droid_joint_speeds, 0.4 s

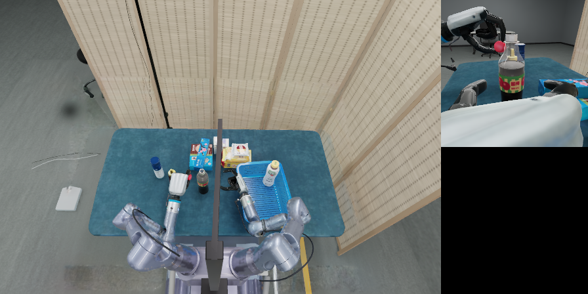R joints 46 -101 8 -99 -50 81 22, 410 -27 178, 21 98 -6, 98 -21 1, 81, tips 7 79 134, 0 147 143, -14 79 95, -27 82 77, -43 80 68. L joints -40 -103 3 -98 70 112 46, 404 149 207, 63 -45 -63, 67 -10 74, 28, tips 4 93 117, 23 117 141, 25 77 89, 38 77 75, 54 78 64. Camera -169 -5 1326, 57 0 -82, 3 -100 2

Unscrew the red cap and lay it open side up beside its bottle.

[-0.35, 0.44, -0.13, -0.71, 0.18, 0.45, -0.36, 0.18, 0.000, 0.000, 0.000, 0.000, 0.000, 0.000, 0.000, 0.000, 0.000, 0.000, 0.000, 0.000, 0.000, 0.000, 0.000, 0.34, -0.32, 0.50, 1.12, 0.60, 0.02, 0.18, 1.00, 0.000, 0.000, 0.000, 0.000, 0.000, 0.000, 0.000, 0.000, 0.000, 0.000, 0.000, 0.000, 0.000, 0.000, 0.000]
